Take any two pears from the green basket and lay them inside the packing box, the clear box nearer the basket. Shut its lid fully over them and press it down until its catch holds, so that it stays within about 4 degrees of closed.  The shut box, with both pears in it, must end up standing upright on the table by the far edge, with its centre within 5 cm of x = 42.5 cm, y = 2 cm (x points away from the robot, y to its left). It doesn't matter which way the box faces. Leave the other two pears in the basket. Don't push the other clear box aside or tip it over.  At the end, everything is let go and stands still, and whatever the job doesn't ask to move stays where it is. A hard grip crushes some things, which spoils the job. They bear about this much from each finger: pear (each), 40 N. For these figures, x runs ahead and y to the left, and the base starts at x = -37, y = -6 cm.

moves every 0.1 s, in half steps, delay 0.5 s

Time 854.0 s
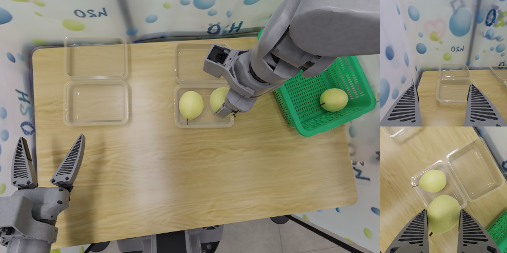C581 R538649284499600498548502588077e595526249 L433640260495539592600501505120e442583099 E500542

R499496512
R499498510
R499498508
R500498506
hold
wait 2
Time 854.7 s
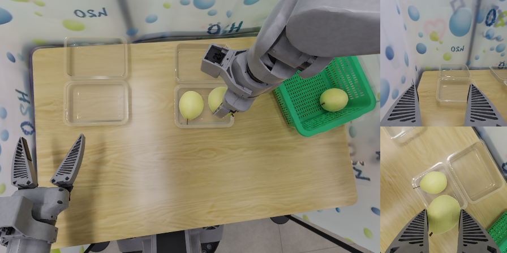C581 R537648284499600499548501588077e594525249 L433640260495539592600501505120e442583099 E500542

hold
R498522502
R498544502498498498500
R502556500
R504554498498498498500
R504542496
R502536496
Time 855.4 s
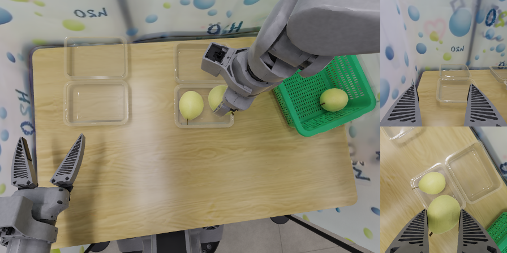C581 R537649285499600500548501588077e594525250 L433640260495539592600501505120e442583099 E500542

R504532498
R504528496
R504520496
R504516496
R506516498
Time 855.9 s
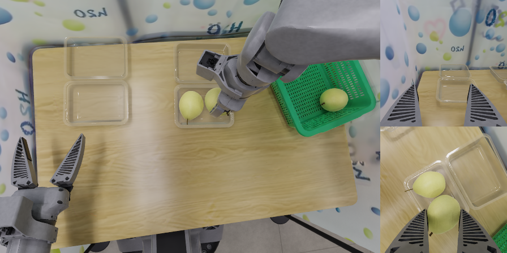C581 R537658286500600499546501589077e592530252 L433640260495539592600501505120e442583099 E500542

R506518498
R504518498
R504518496
R504516496
R504512496498498500514
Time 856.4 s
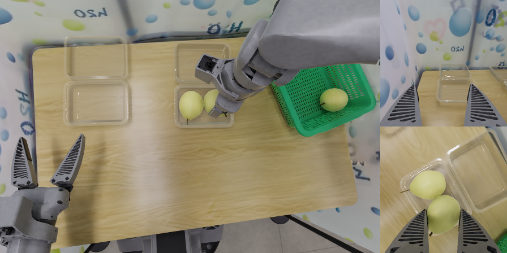C581 R537663286500600499546501589077e592533253 L433640260495539592600501505120e442583099 E500542

R504508498498498500509
R504506494
R504506494
R504506494
R502506494
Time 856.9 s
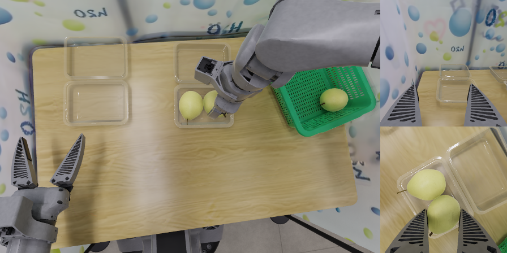C581 R537665286500600499546501589078e592535254 L433640260495539592600501505120e442583099 E500542

R502504496
R502502496
hold
hold
hold
